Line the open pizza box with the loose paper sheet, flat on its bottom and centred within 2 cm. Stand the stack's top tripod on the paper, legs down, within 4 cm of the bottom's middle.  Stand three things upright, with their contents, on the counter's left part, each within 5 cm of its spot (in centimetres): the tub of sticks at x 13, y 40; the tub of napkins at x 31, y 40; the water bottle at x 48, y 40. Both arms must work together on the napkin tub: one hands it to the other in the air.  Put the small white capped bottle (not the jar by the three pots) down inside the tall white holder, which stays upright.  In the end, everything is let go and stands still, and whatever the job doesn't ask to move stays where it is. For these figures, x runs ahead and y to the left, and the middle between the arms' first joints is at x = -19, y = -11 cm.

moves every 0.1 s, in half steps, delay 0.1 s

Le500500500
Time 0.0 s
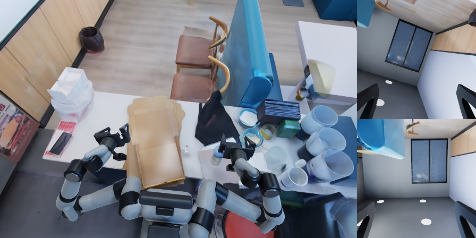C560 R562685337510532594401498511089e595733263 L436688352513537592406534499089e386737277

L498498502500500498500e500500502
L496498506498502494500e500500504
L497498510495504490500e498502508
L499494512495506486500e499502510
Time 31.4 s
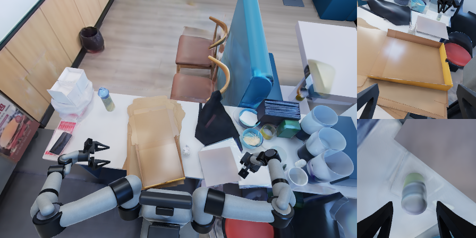C560 R604783334499600501426499567048e590689265 L415741339593533518527475407090e399678261

R500510498
R500506498
R500504498
R500504498
R500504498
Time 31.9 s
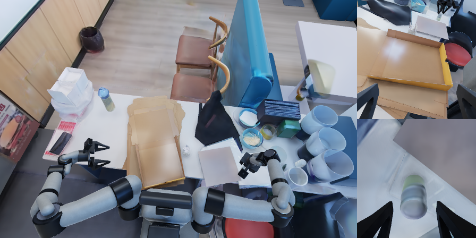C560 R604783334500600501425499567048e590690265 L415741339593533518527475407090e399678261

hold
hold
hold
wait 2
R500500500500500500476
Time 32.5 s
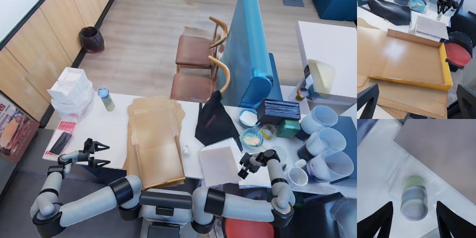C560 R604784334500600501425499566048e590690266 L415741339593533518527475407090e399678261

R500500500500500500476
R500500500500500500486
R500500500500500500495
hold
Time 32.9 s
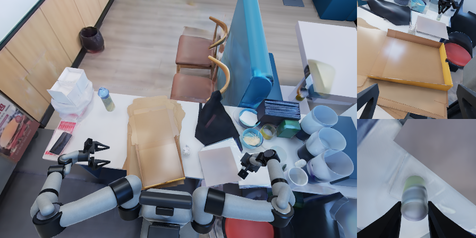C560 R604784334500600501425499566029e590689265 L415741339593533518527475407090e399678261

hold
R500500500500500500506
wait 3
R502486500
R506472500
R510448497
R514428497
R520416501
R520418499
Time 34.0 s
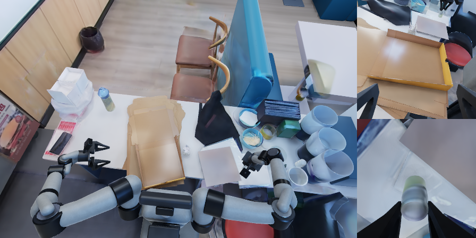C560 R604773333499600500425499566029e589687263 L415741339593533518527475407090e399678261

R522422497502504498500
R524422497
R532426492500510498500
R538428490500514500500
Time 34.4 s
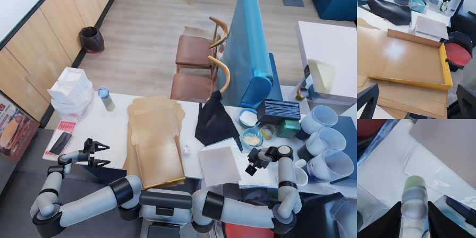C560 R608760332499600500427500568029e587685260 L415741339593533518527475407090e399678261

R549438487502520500500
R555446485502524498500
R561456481500530498500
R563462481502532500500
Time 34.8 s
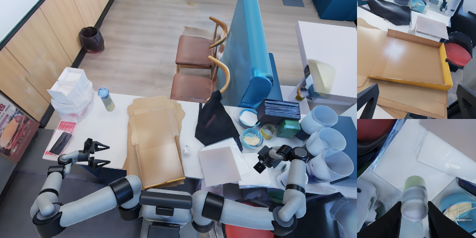C560 R618750329499600500439500579029e587684259 L415741339593533518527475407090e399678261

R569470480502536500500
R571480478500540498500
R569486478500540500500
R569488478500540500500
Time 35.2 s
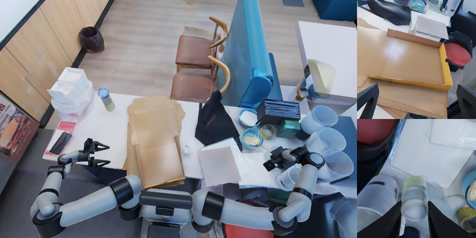C560 R632746325500600501461499592029e587684259 L415741339593533518527475407090e399678261

R571488478500540500500
R567490478500540500500
R565490482500540500500
R563490483500538502500
